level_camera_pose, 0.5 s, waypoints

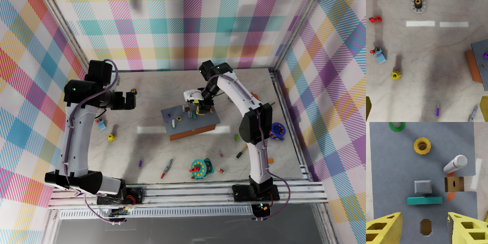R 61 799 531, -42 90 -11, -24 0 97, 42. L -259 631 446, -1 88 48, 100 1 2, 100. Camera 959, -1 87 49, 100 1 0
R515700383458590489476500597042 L435658361499588548600501502100

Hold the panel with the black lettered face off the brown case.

R513700382452587485472501596041 L435658361498588548600501502100
